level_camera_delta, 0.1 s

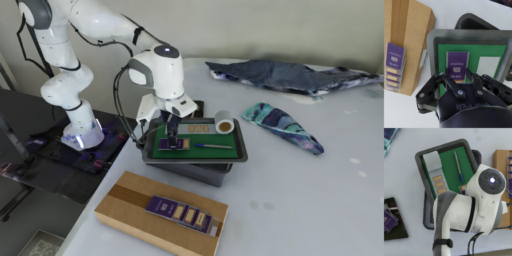R -63 568 604, 0 100 0, -1 0 100, 56. Camera 714, 0 64 77, 100 0 0

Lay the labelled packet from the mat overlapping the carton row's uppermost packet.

R489476466500507499489
